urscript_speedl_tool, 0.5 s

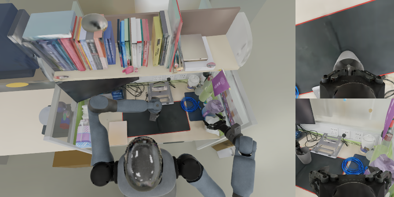R 412 1029 344, -35 58 74, 90 0 44, 103. L 42 1205 441, 4 98 21, -98 0 19, 8. Camera 1305, -1 90 43, 100 2 0

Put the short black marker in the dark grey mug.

speedl(in_tool([0.000, 0.000, 0.000, 0.00, 0.00, 0.00]), a=5) # right
rq_move(0) # right
speedl(in_tool([0.008, 0.000, 0.028, 0.00, 0.00, 0.00]), a=5) # left
rq_move(255) # left
